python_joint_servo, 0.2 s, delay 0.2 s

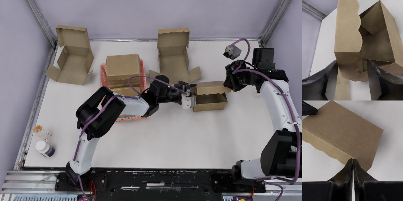R joints -6 81 68 -40 -29 -30, 353 -268 186, 57 44 -69, 59 -81 -2, 2. L joints -45 122 68 43 31 50, 359 -151 117, 22 -96 -16, -73 -5 -68, 43. Camera -175 11 956, 50 2 -87, 1 -100 -2
right.servo_j([-0.096, 1.409, 1.192, -0.694, -0.510, -0.526])
right.gripper.move(0.002)
left.servo_j([-0.792, 2.124, 1.186, 0.745, 0.548, 0.877])
left.gripper.move(0.043)

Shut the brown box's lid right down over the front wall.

right.servo_j([-0.089, 1.477, 1.132, -0.550, -0.498, -0.512])
left.servo_j([-0.727, 2.006, 1.013, 0.824, 0.545, 0.736])
left.gripper.move(0.044)
